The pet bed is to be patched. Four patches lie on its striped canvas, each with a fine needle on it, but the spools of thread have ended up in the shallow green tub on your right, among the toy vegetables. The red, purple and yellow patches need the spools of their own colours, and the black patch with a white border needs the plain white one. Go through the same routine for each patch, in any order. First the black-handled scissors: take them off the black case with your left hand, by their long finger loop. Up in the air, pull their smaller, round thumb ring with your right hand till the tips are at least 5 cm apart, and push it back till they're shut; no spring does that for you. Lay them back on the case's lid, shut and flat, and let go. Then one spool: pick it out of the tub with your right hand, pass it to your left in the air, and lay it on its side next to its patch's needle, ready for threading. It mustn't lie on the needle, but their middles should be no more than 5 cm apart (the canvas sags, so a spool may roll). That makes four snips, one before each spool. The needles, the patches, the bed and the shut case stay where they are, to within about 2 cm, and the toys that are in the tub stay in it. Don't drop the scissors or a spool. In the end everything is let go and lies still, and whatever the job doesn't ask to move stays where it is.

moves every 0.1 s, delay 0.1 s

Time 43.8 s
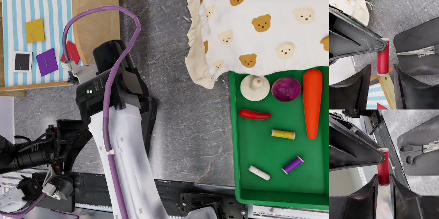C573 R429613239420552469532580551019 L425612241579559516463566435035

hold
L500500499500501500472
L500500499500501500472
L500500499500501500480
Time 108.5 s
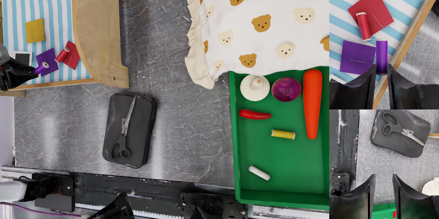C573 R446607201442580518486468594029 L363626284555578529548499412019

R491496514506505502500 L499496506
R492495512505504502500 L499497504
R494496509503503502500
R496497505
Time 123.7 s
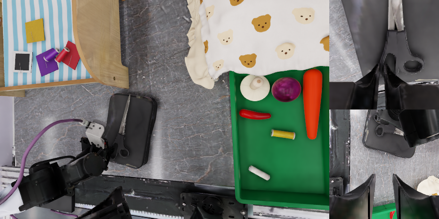C573 R444605204441577524490463592029 L410654222508592538596503472007

L504459503502510492493
L503459503502517490493
L503461505502521488493
R494500499504499499500 L504465506502525488493
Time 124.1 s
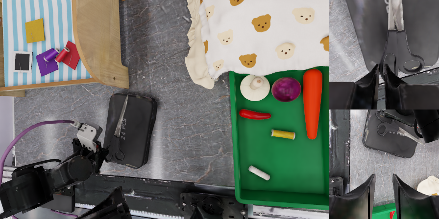C573 R444605204441577524490463592029 L410647222514592538594500466007

R489500499508497498500 L504469506503527487493
R481501500514495498500 L505473504503529487493
R474501502518494497500 L505475503503531486493
R471502505522494497500 L507474503503531486493
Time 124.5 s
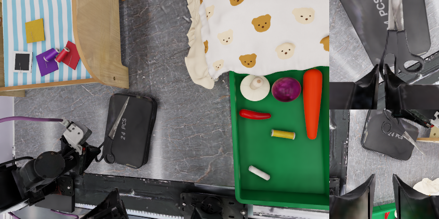C573 R442605203441577525485459590029 L409639224529589534585491449007

R469505507525494496500 L509473503504532485493
R469507508527494496500 L509472502504532484493
R469505509528494496500 L510470502505533483493
R469503509529493497500 L510468502505533482493
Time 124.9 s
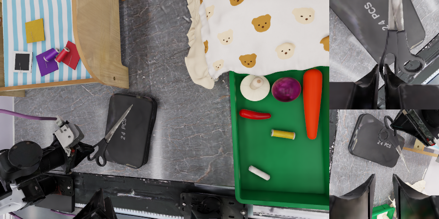C573 R431606202442573536473441576029 L408633226545586523568484429007

R469500508529493498500 L511466501505533482493
R468500507529492498500 L512464501505533481493
R468500506528492497500 L512460500506533481493
R477501506522495498500 L512465499505527483493
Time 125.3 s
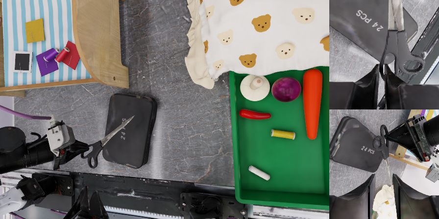C573 R422607203440565547464426556029 L407629228558581511547478415007

R480500506520495498500 L511468497504526484493
R482499505519496499500 L510471496503525485493
R483501503518496498500 L509473498503523486493
R484504501516496498500 L509473499503522486493
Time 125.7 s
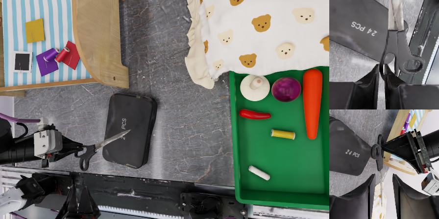C573 R415607204438557554459418540029 L407623229567574501528476407007

R488504501513497498500 L509474497503521487493
R490502502512497498500 L509474496502520487493
R492502502510498498500 L509476496502518487493
R495504501508499498500 L508477496501517487493
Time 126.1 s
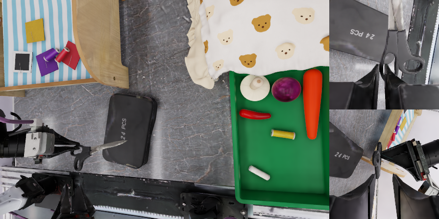C573 R411606205436552557457415529029 L407619230570571492513476404007

R498507500506499498500 L507477496501517487493
R501508500504500498500 L507477496501516488493
R502508500503500498500 L507480496501512489493
R502507500502501498500 L508483495500509490493
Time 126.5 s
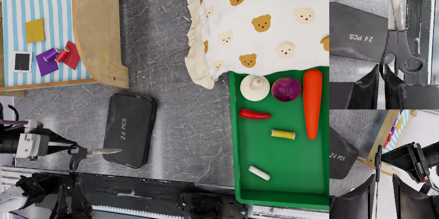C573 R410606205436550558456414526029 L407617230572568485502476403007

R502507500 L508485495500507491493
R502506500 L508485496500506492493
R502506500 L508485497500505492493
R501503500 L507486497499504493493
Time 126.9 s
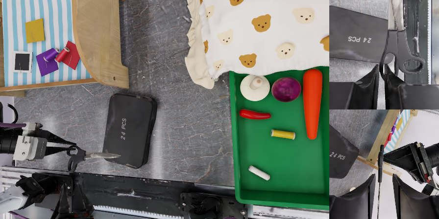C573 R410607205436550559455414525029 L408616229573566482497477403007

L506490497499503494493
L504494497499502496493
L502498498
hold
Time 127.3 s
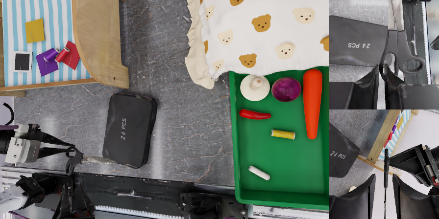C573 R410608205437550559454414524029 L409613229576562480493477403007

hold
hold
hold
R496502507499498501500
R493505513499497501500
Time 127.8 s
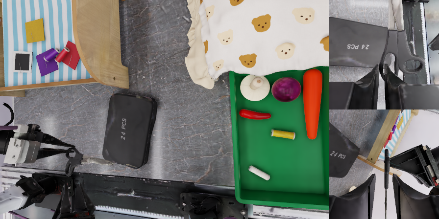C573 R410608205437550559454414524029 L409612228576561479492476403007

R491507517498496501500
R492506513498496500500
R491504509498495501500
R490504505498495501500
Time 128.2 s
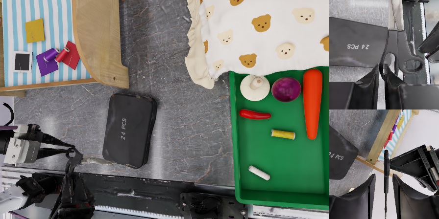C573 R409609210437550559455414524029 L409612228576561479492476403007

R491506507498495501500
R492507508498496500500
R493507507498496500500
R493505507497496500500
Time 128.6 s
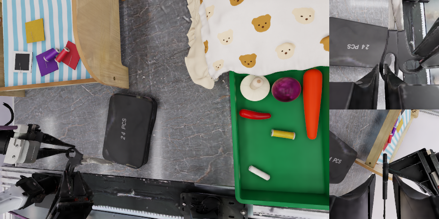C573 R408610212435550557455414524029 L409612228576561479492476403007

R493505506497496501500
R495504504498496501500
R495503501498497501500
R496503499499497500500
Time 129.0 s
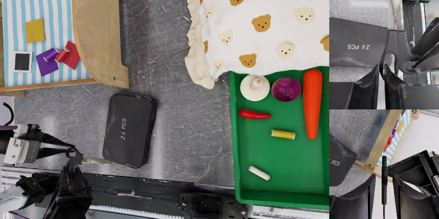C573 R407611214434551555455414525029 L410612229576561479492477403007

R497502500
R498502500
R498501500
hold
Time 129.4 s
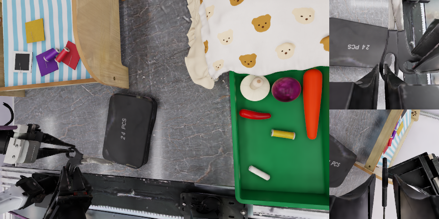C573 R406611214434551555454414524029 L410612229576561479492477403007

hold
hold
R501501500500500500477
R501501500500500500477
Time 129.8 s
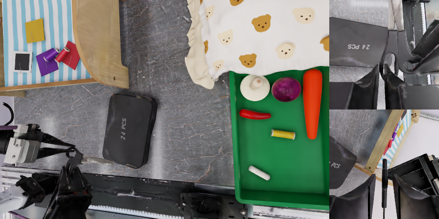C573 R406612214433551553454415524026 L409612229576561479493477403007

R501500500500500500485
hold
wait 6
R503498493496494501500
R505495487493487503500
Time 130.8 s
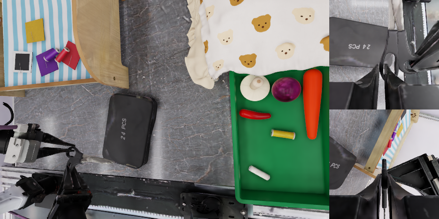C573 R405611214432551553455414524010 L409612229576561480493477403007

R509492482490481504500
R510491479489478505500
R510491480489478504500
R511492481489478504500
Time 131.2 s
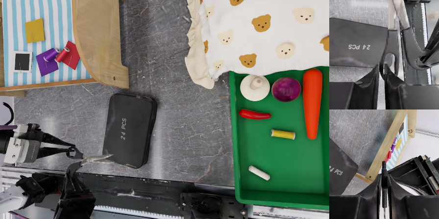C573 R408609209422551536455414525010 L410612229577561480493477403007

R511492482489477504500
R512492482489477504500
R508495486492483503500
R508496487493484502500
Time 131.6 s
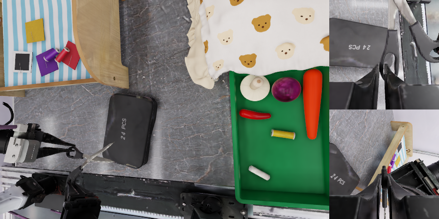C573 R412605205414549513455414525010 L410612229577561480493477403007

R508497488493485502500
R509496488493484502500
R506498490494488501500
R505498491495489501500
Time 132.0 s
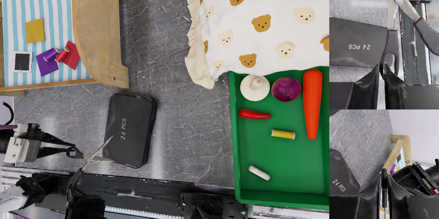C573 R414603203411546499456414525010 L410612229576561480493477403007

R505498491495489501500
R507497491495488501500
R507496491494488501500
R506496491495489501500
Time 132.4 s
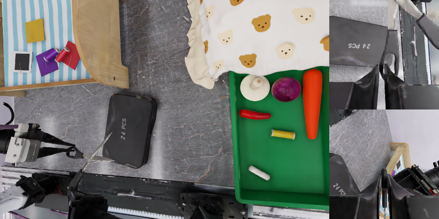C573 R416603202410543490456414525010 L409613229576562480494477403007

R504497492496492500500
R503498493497494499500 L501498499
R501498494497496499500 L501498499
R501498495498496498500 L502498499
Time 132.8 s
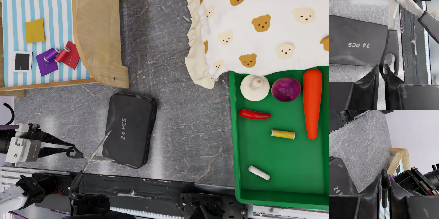C573 R417602201410541484456414524010 L409613229576562480494477403007

R501498495498497498500 L502498499
R501498496498497498500 L502498500
R501499496498498499500 L501498501
R500500497
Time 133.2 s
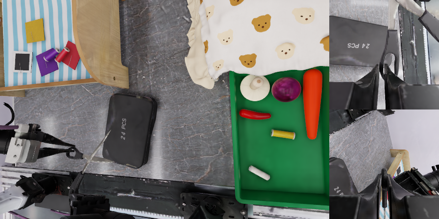C573 R417602200411542482455414524010 L409613229576562479493476403007

R500500498
R499501498
R500500498
R500500498
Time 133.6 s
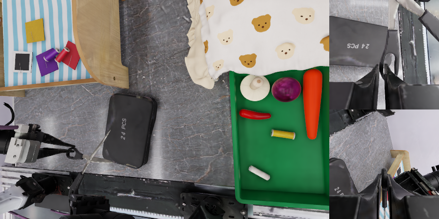C573 R417601200411542482455414525010 L409613228576562479493476403007

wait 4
R494504502503506498500
R489508506506513496500
R484511511510520495500
R482513517511524495500 L501499502
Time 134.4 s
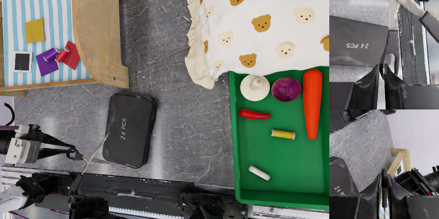C573 R416602199411544486453415524010 L409613228576562478492476403008

R482512523513527496500 L501499504
R482513527513529496500 L501499505
R484512530514530497500 L501499505
R485511531514530498500 L501499505
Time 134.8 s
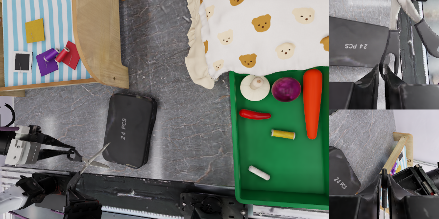C573 R412606202415552508451416523010 L409613227576562478492475403008

R491506526511524500500 L501499504
R493504525510522500500 L501499503
R495504522508521500500 L502498501
R495504520508520500500 L502498500
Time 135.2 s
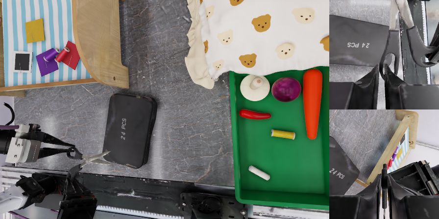C573 R408610208421554529450416522010 L409613229576562480493476403008

R497502516505516501500 L501498499
R498501514505515502500 L501498499
R499500513504514502500 L501498498
R499500514505515502500 L501499498
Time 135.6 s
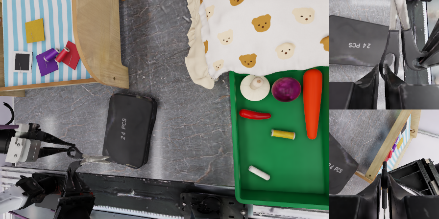C573 R407611211427554541450416522010 L409613229576562480494477403008

R499501515505516501500 L501499498
R499500514505515501500 L501499498
R500499511503512502500 L500499498
R501498508502509503500 L500499498
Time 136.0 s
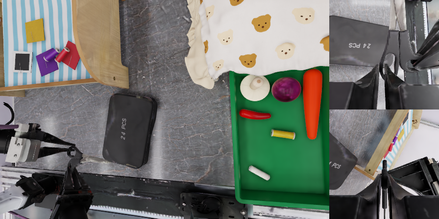C573 R406612214432554550450416522010 L409613229576562480494477403008

R502497506501507504500 L500499498
R502497505501507504500 L500499498
R502497505501507504500 L500499498
R502497505501507504500 L500499498
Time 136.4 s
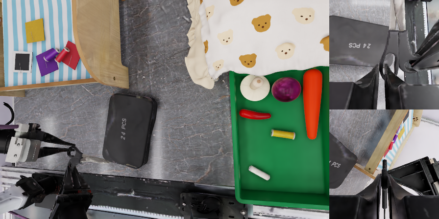C573 R406612214433554551450416523010 L409613229576562480494477403008

R501497505500506504500
R501498505500505503500
R501498504500504502500
R502499504501503501500
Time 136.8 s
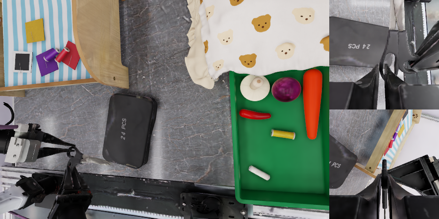C573 R405612214433552553453415525010 L409613229576562480493477403007

R502499503
R502499503
R502499503
R502499503
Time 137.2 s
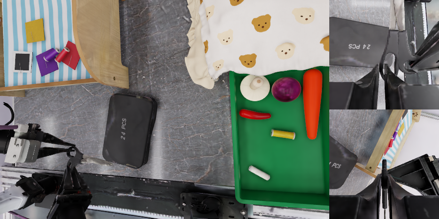C573 R405612214433552554454415525010 L409613229576561480493477403007

R501499502
hold
R501499501501500500528
R501499501501500500528
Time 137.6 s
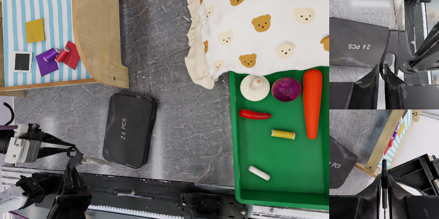C573 R405612214434551554454415525012 L409613229576561480493477403007

R500500500501499500523
R499501498
R498501498
R498499498
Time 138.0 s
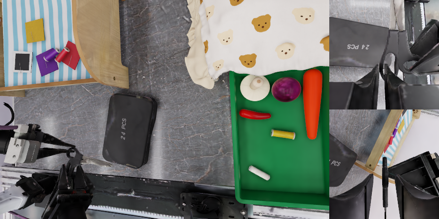C573 R406612215435551556454415525037 L409612228576561479492476403007

R498498498
R497498498
R498498498
R506491491
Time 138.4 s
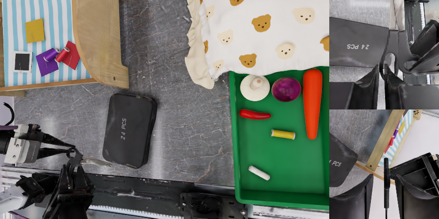C573 R406613215435552555453415525037 L409612228576561479492476403007

R514486483499500501500
R526483479498505502500
R536485480496509502500
R544491493494517503500 L500504501500495502493
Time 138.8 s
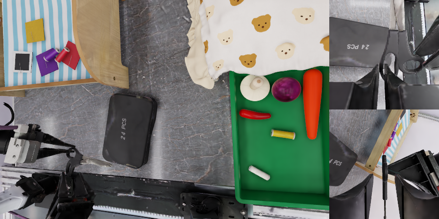C573 R409609210432551553455414524037 L409612228576561479492476403007

R548496506492523504500 L501508500500491504493
R551500515490528505500 L502515499499485507493
R551504518489530506500 L502522498499480510493
R552506519489530506500 L503528498498476512493
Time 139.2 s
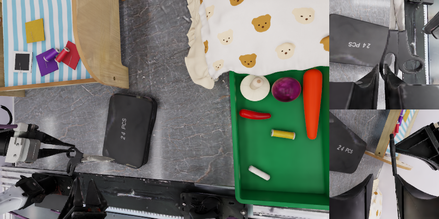C573 R419608209438551559462414535037 L409613229576563483498476403007

R552506520489531507500 L504530502498473512493
R553506521489531507500 L504530506499471512493
R554507521489531506500 L503529507500469512493
R553507519489530506500 L503529508501469512493
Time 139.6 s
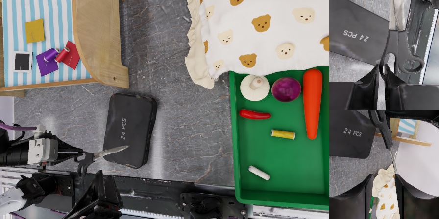C573 R433610214452555568482418554037 L410620225569572497522474406007

R553507518489530506500 L503528508501468512493
R551507517490530507500 L502528509502468512493
R550506515491529507500 L502528509502467512493
R547506513492529508500 L501530509502467512493
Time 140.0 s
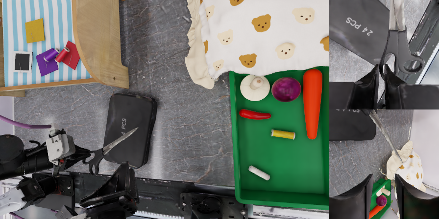C573 R447612219467559573505423564037 L411626224559580512547478415007

R545508510492528508500 L501533509501467513493
R542509509492528508500 L500535509501467514493
R541511508493527508500 L499535508501467514493
R540512508493527508500 L498533507502467513493
